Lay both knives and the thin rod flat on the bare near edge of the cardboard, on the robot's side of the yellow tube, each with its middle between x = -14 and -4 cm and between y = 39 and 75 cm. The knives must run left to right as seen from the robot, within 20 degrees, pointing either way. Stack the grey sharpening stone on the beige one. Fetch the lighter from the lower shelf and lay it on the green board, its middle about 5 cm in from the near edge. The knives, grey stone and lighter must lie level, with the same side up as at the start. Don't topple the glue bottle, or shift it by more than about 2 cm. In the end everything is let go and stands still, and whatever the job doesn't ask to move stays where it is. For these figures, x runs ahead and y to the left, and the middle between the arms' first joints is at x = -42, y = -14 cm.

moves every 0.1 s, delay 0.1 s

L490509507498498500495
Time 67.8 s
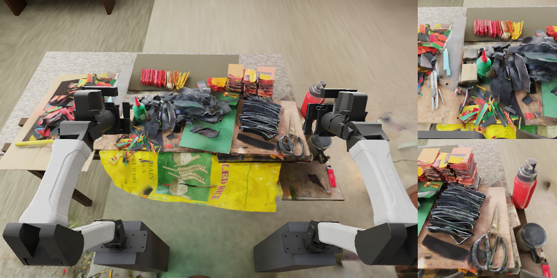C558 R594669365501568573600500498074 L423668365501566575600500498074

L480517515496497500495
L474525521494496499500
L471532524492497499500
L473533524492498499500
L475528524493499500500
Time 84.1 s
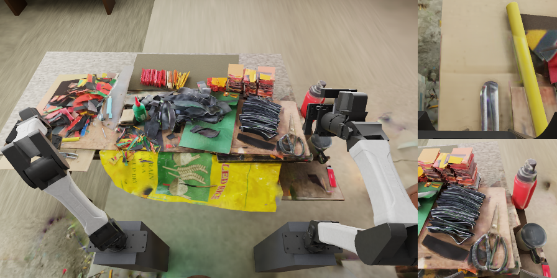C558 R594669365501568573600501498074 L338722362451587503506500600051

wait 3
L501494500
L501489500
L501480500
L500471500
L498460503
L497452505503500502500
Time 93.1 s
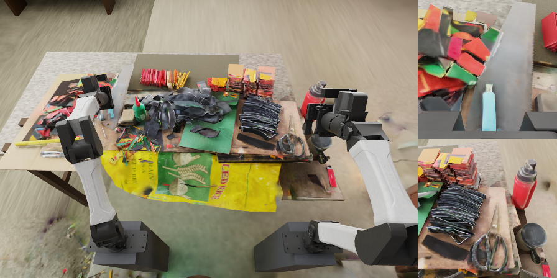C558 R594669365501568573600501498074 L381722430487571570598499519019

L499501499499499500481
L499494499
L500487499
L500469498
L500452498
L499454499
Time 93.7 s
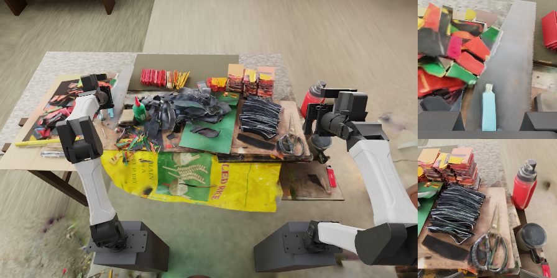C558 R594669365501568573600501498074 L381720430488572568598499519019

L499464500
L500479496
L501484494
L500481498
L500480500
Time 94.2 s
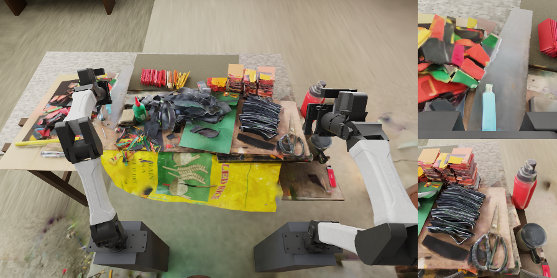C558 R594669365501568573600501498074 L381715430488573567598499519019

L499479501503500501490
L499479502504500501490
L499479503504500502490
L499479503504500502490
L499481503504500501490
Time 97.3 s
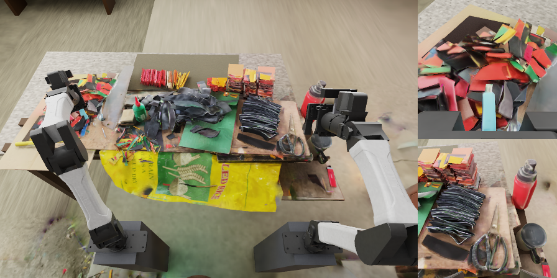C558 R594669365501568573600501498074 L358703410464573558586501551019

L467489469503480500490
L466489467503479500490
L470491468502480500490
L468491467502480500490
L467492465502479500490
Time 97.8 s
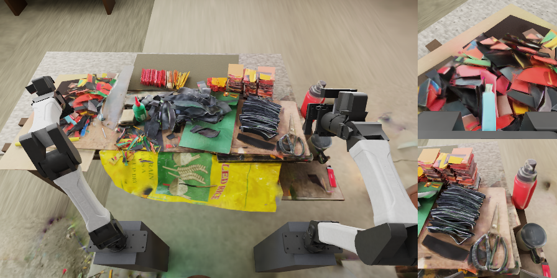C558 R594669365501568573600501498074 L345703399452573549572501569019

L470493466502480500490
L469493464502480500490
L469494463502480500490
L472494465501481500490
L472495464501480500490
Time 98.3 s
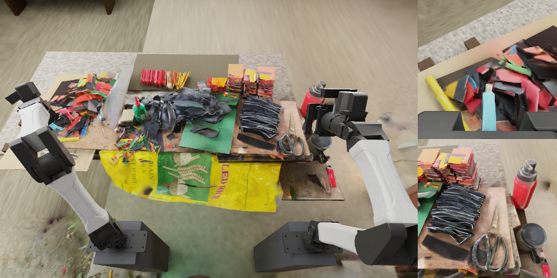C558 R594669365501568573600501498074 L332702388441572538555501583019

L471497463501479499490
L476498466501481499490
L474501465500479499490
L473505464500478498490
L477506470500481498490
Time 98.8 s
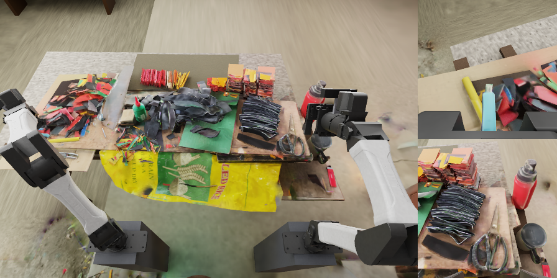C558 R594669365501568573600501498074 L320702377433570525535500594019

L475513470499483498490
L474523468498485497490
L474531467497487496490
L473537466497487496490
L474535470498488497490
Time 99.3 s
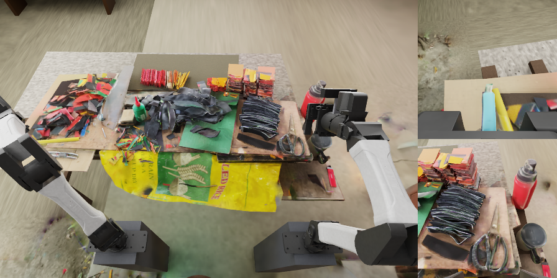C558 R594669365501568573600501498074 L309703366430570513518500598019

L477531476499490498490
L481526483500492499490
L487518491501494500490
L492518496502496500490
L495520499502497500490
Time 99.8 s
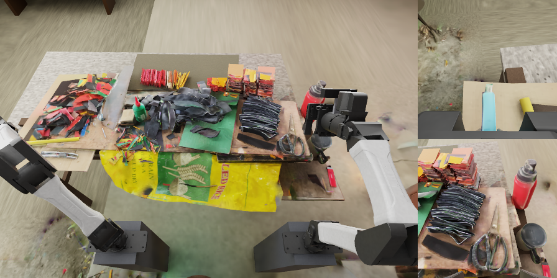C558 R594669365501568573600501498074 L302711357430572505509502600019

L497523500
L500528497500497498490
L502532495499497497490
L504531494498498497490
L504531494498498497490
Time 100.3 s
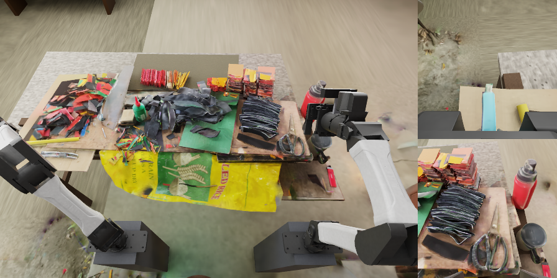C558 R594669365501568573600501498074 L300712358428569506508499600019

L504530494499498497490
L504530494499498497490
L504529494498498497490
L504526494498498496490
L504524494498498496490
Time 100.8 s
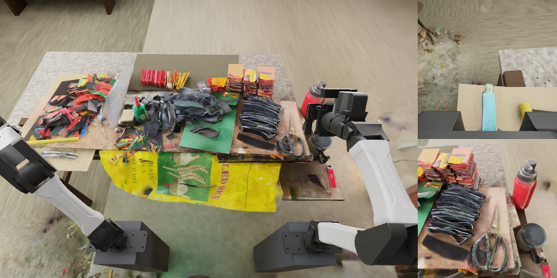C558 R594669365501568573600501498074 L300715358428569506508499600019

L504522494498498497490
L504521494499498497490
L504520494499498497490
L504519494498498497490
L503515494499498497490
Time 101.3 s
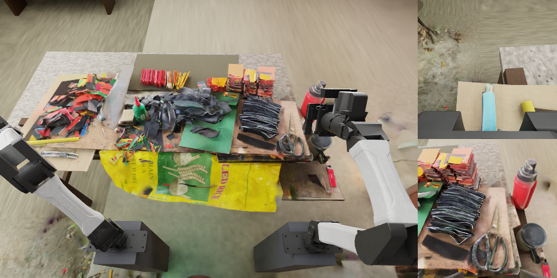C558 R594669365501568573600501498074 L301718358429570506508500600019

L501507496
L500500497
L499497499
L499497499
L499497499
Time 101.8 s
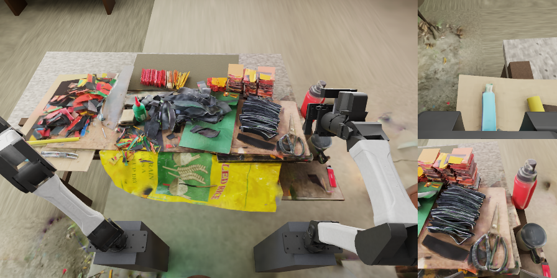C558 R594669365501568573600501498074 L302722357431572504506500600019

L499498499
L499497499
L499497499
L499498499
L499498499
L499498499
L499498499500500500531
L500498499500500500531
L500498499499500500529
L501499498499500500508
L502499498
L504499501
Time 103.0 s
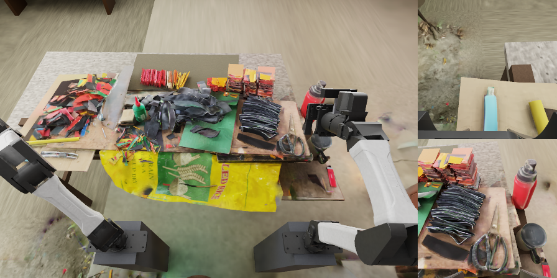C558 R594669365501568573600501498074 L300721356430571504505499600050

L505500503
L505500503
L504495502
L503490500
L502481500
L502472500
L502460501
L499449503
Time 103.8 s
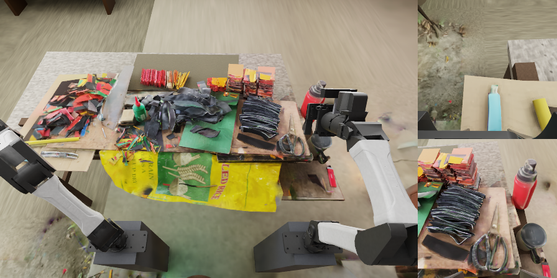C558 R594669365501568573600501498074 L301721355432573502505501600050

L510448510501505502500
L524452516501509501500
L538461520499513498500
L534474519499512498500
L539486518498514495500
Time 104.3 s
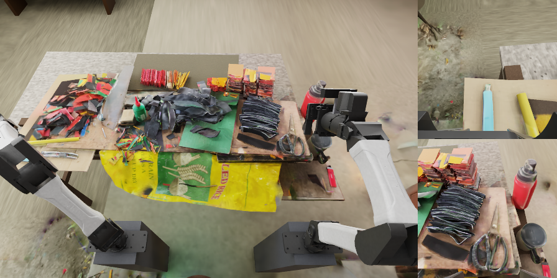C558 R594669365501568573600501498074 L306707358432573505510502599050

L542494515496516493500
L544495514496516492500
L547491518497519492500
L549488521498521492500
L546487520499520493500
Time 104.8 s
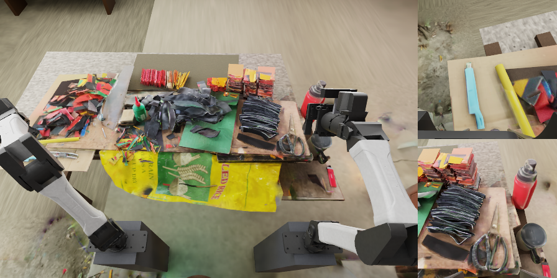C558 R594669365501568573600501498074 L320706364439578511526507596050

L547490519498520493500
L548492519498520492500
L550494519497520492500
L552495519497520492500
L553495519497520492500
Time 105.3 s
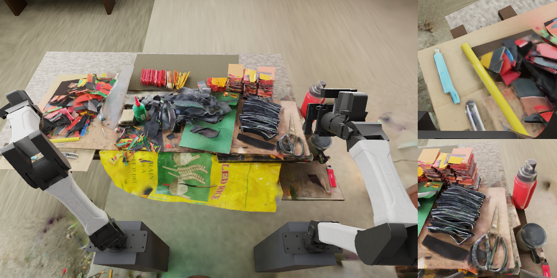C558 R594669365501568573600501498074 L336705371449584519546508588050

L552495518497520491500
L551495517498520491500
L551495517498520491500
L549494518499519492500
L549495519499519492491
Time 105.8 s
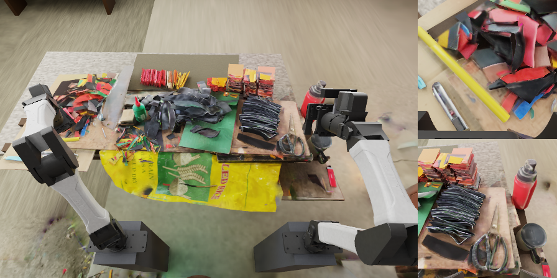C558 R594669365501568573600501498074 L352707377460589523563508577050

L549496521499519492491
L547496521499518492500
L536496519501515494500
L531500518501513494489
L527505515499511494490
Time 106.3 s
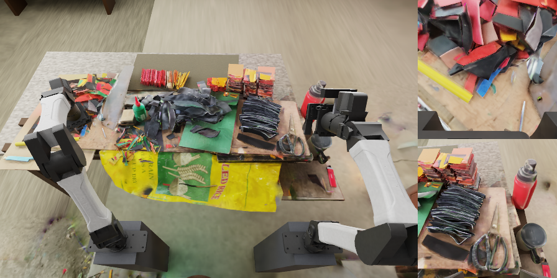C558 R594669365501568573600501498074 L370706383472592527579506561037

L524506514499510494500
L523506515499510495500
L522508513499509495500
L519507512499508495500
L516507511500507495500
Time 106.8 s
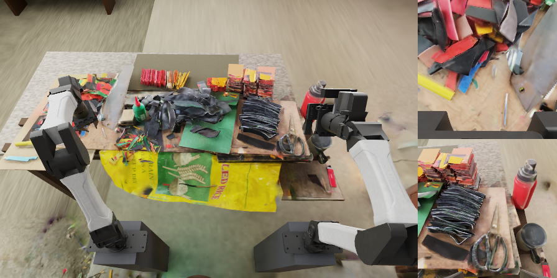C558 R594669365501568573600501498074 L377707386478594527584504554032

L515506512500507496500
L515506511500507496500
L515506512500507496500
L514505511500506496500
L511505510501505496500
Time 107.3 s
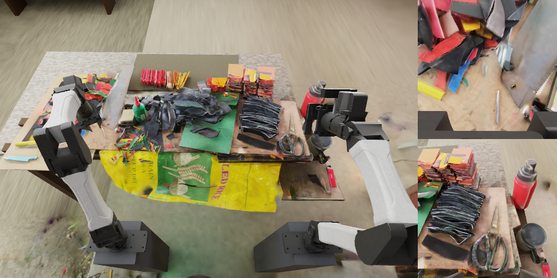C558 R594669365501568573600501498074 L381708387481595526586503551032

L508504509501504497500
L507504509501504497500
L506504508501504497500
L506504508501504497500
L506503507501503498500
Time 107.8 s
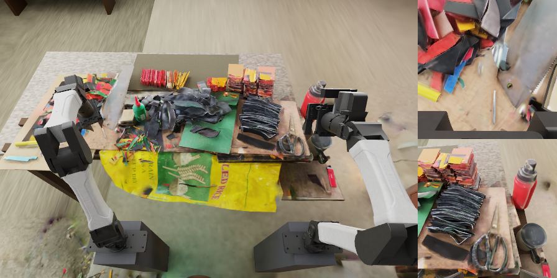C558 R594669365501568573600501498074 L382708388483595527587502549032

L504502506
L503500504
L500499503
hold
hold
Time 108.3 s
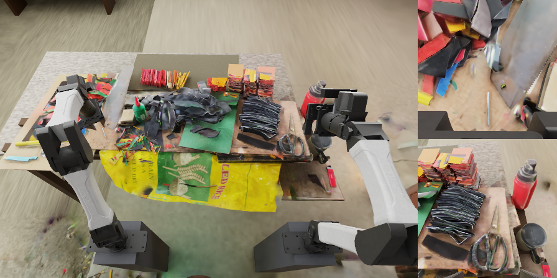C558 R594669365501568573600501498074 L383709389485595528588500547032

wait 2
L498511504499499499500
L497520507497499499500
L497526508497499498500
L498521504497499499500
L499515502
L498509504
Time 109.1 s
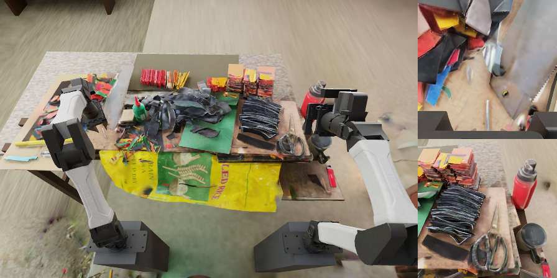C558 R594669365501568573600501498074 L383717391487596523588501547032

L498509505
L498512505
L498514503
L499516501
L499518499
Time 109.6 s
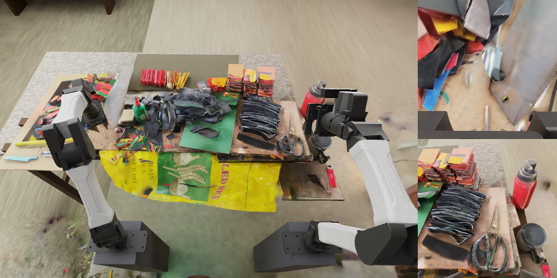C558 R594668365501568573600501498074 L382718393486596525588500547032

L500519498
L500517497
L500514497
L500511497
L500510497
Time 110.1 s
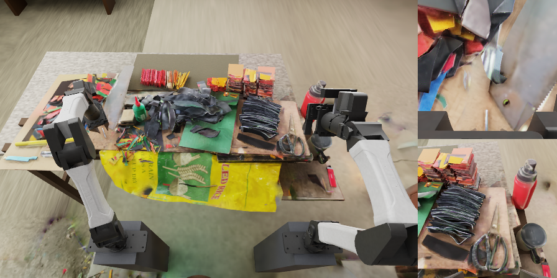C558 R594668365501568573600501498074 L382721393486596525588500547032

L500510496
L501510496
L500507496
L499503499
L499502500
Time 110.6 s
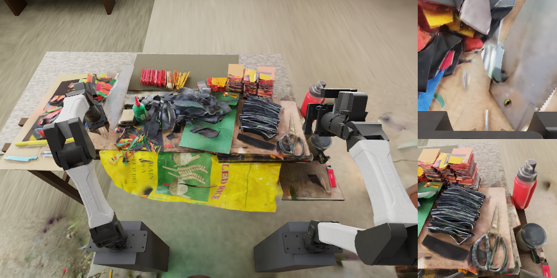C558 R594668365501568573600501498074 L382723392486596525588501547032

L500502500
L500503500
L499502500
L499502500
L499502500
L500502500
L500502500
L500502500
L500502500500499500467
L500502500500499500467
L504502502501500498481
L510502504502501497500
L510502504502501497500
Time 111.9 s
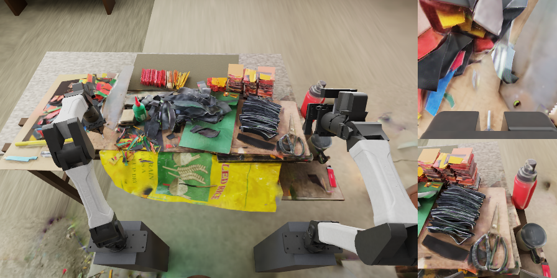C558 R594668365501568573600501498074 L380723391483596523587504548002

L509502504502501497500
L509495504501501497498
L509488504501501497498
L509470504501501497498
L509452504501501497498
L507455503
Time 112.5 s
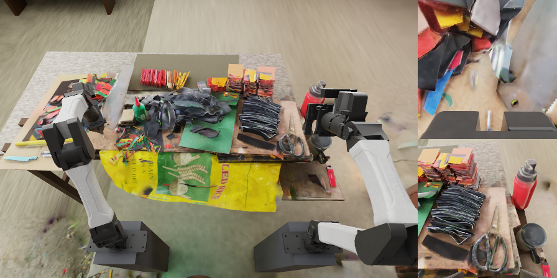C558 R594668365501568573600501498074 L381721392484596524588502548002

L505467499
L505484490497500498498
L505488488496500498498
L503488491497499498498
L503487492
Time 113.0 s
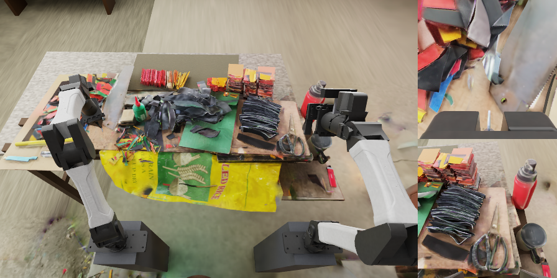C558 R594668365501568573600501498074 L381714394486595526588500547002

L502487495
L500488498
L499491500
L500495500
L499496500
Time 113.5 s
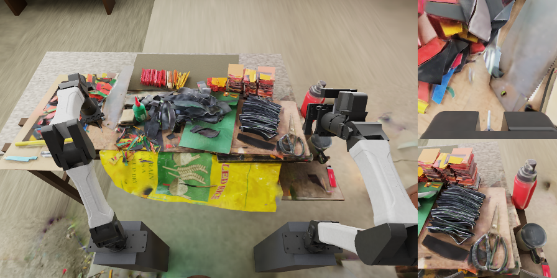C558 R594668365501568573600501498074 L382712392487596524588500547002

L499497501
L499497502
L499497502
L499497502
L499497502
L499497502
L499497502
L499497502
L499497501
L500498501
L500498501
L500498501
L499498501
L499498501
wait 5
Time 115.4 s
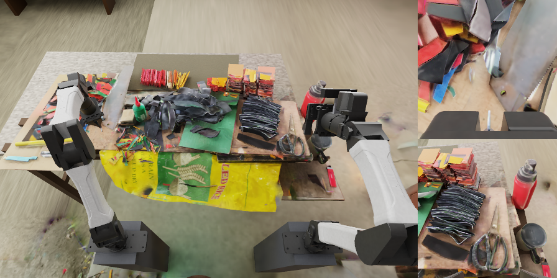C558 R594668365501568573600501498074 L382711392487596524588500548002

hold
L494500487501504501498
L488501473502508501498
L488502469501509501498
L481504466501512501498
L478508468502515502498
L484513468500515502498
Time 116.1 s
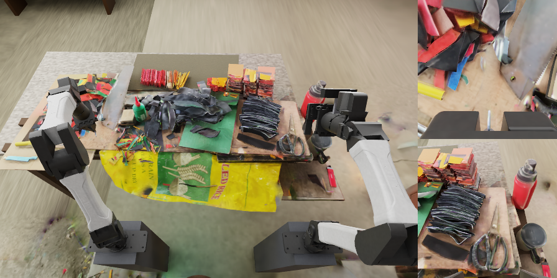C558 R594668365501568573600501498074 L379708383488595528591499542002

L484514466500517502498
L484514466501519502498
L486514469501517501498
L485518469500515501498
L487522473500513501498
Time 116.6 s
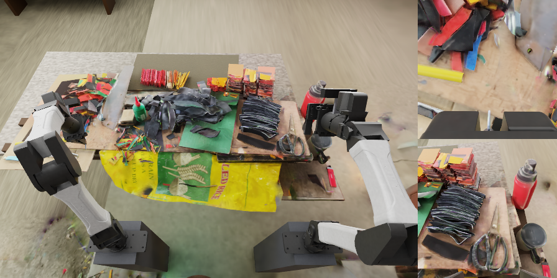C558 R594668365501568573600501498074 L373709369491594532596500528002

L490525474499511501498
L493523478499509500498
L496523487499507500498
L499523494500506500498
L501524496499505500498
